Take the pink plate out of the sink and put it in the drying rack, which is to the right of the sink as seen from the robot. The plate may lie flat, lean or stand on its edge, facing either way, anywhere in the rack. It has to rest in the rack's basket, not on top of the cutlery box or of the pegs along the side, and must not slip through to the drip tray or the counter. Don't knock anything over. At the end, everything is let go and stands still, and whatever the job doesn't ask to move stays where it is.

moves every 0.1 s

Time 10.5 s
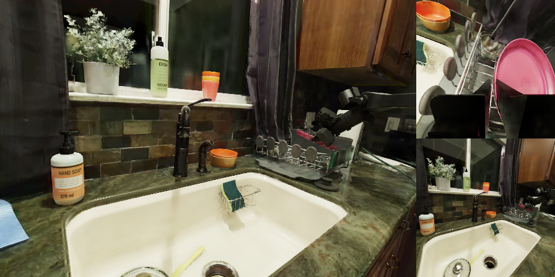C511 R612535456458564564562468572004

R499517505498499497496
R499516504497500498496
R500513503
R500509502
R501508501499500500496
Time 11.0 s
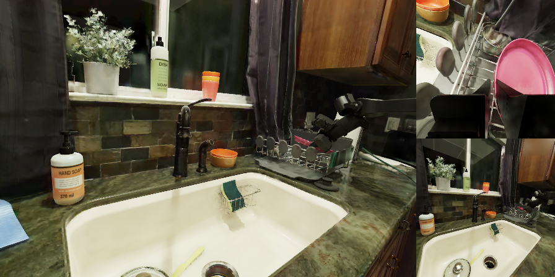C511 R612541458460567562561469573004

R501506501
R500503501
hold
hold
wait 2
R500501500499500500520
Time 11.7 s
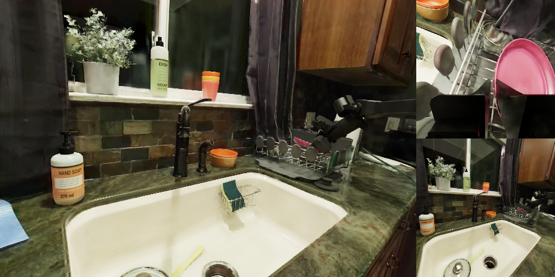C511 R612542458460568562561470573005

R500500500499500500520
R500501500500500500517
hold
hold
hold
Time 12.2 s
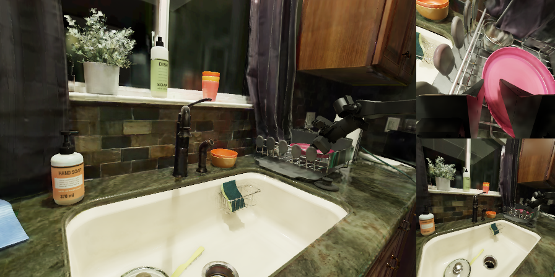C511 R612543458460568561561470573023

hold
R502493497
R504486494
R506477488500502500507
R508470484500503500507
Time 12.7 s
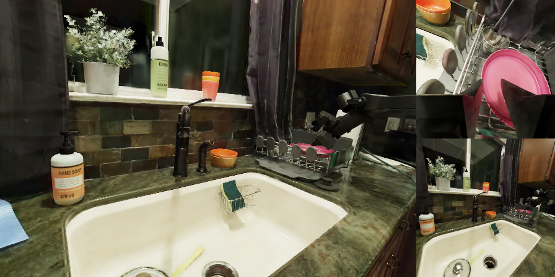C511 R613536455460568562562469573029

R507466475500503500530
R506464468500503500526
R505468469500503500535
R505473473500503500517
R504482481500502500518
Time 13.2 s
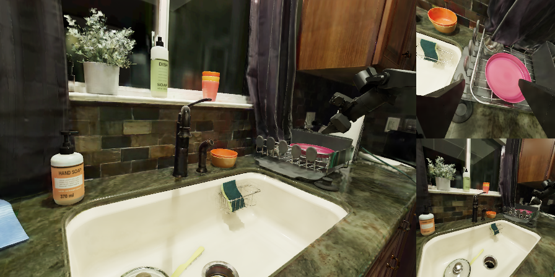C511 R616519441463567564565469570081

R503488486500502500506
R501495494499501500505
R500499498
hold
hold
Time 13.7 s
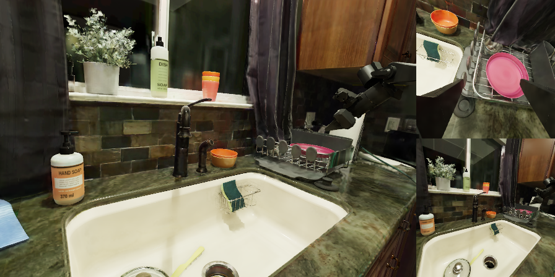C511 R617517439464568564566469569085

hold
hold
hold
hold
hold
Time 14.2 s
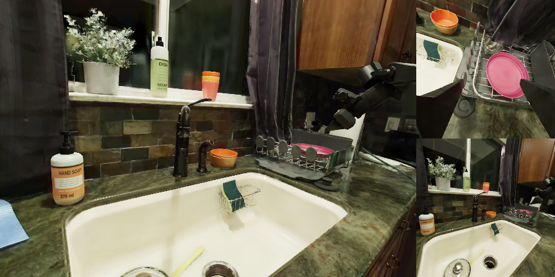C511 R617517439464568564566469569085

hold
hold
hold
hold
hold
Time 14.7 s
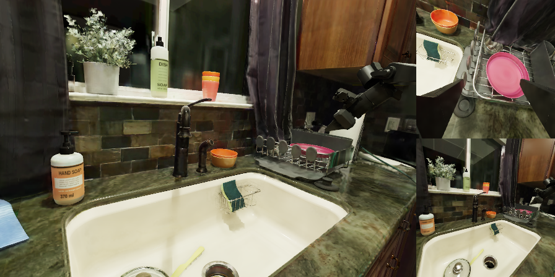C511 R617517439464568564566469569085

done
